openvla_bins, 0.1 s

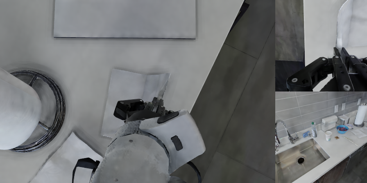R 36 26 688, 17 -32 93, -94 -35 5, 8. Camera 750, 0 -18 -98

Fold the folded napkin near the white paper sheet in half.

124 126 125 130 127 125 0
